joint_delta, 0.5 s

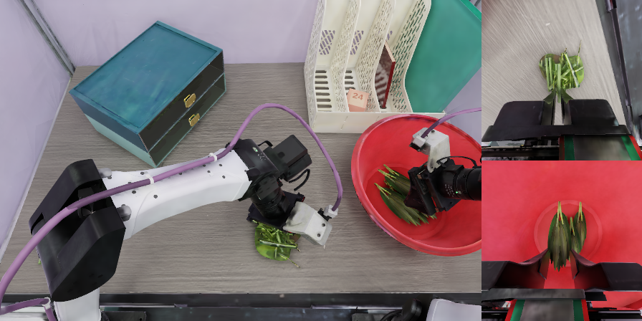R joints -26 81 49 -40 -29 -56, 268 -373 79, 45 32 -83, 57 -82 -1, 43. L joints -56 115 87 -49 20 62, 211 -53 66, -17 -38 -91, -87 49 -4, 7. Camera -7 4 707, 50 2 -86, 1 -100 -2

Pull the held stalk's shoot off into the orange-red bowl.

R498511476532503491518 L498515475517517500513
